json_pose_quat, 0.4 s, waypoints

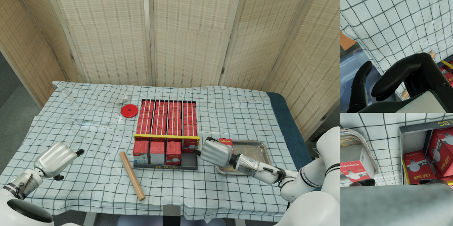R 378 -149 132, 55 6 -83, 11 98 14, 77, tips -15 80 133, -25 147 140, -30 84 91, -39 83 66, -55 82 58. L 281 357 168, 21 -7 -98, 84 -49 22, 88, tips 2 72 139, 14 150 148, 20 81 84, 34 84 73, 49 86 63. Camera -44 12 827, 66 -1 -75, 1 -100 2
{"right": {"position": [0.378, -0.149, 0.132], "rotation": [0.287, 0.071, 0.954, 0.052], "gripper": 0.077, "thumb": [-0.015, 0.080, 0.133], "index": [-0.025, 0.147, 0.140], "middle": [-0.030, 0.084, 0.091], "ring": [-0.039, 0.083, 0.066], "little": [-0.055, 0.082, 0.058]}, "left": {"position": [0.281, 0.357, 0.168], "rotation": [0.084, 0.861, 0.496, 0.073], "gripper": 0.088, "thumb": [0.002, 0.072, 0.139], "index": [0.014, 0.150, 0.148], "middle": [0.020, 0.081, 0.084], "ring": [0.034, 0.084, 0.073], "little": [0.049, 0.086, 0.063]}}

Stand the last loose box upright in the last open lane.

{"right": {"position": [0.397, -0.240, 0.109], "rotation": [0.163, 0.084, 0.983, 0.002], "gripper": 0.089, "thumb": [-0.015, 0.078, 0.134], "index": [-0.025, 0.149, 0.140]}, "left": {"gripper": 0.089}}
